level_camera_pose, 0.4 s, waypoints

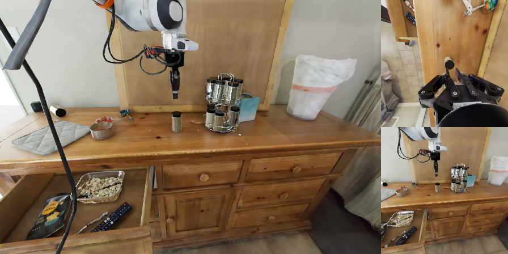R -56 194 630, 1 100 1, -17 -1 99, 25. Camera 369, 2 48 88, 100 -5 0
R486548408501600501483499599025

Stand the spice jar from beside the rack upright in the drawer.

R488550409500600500485500599025
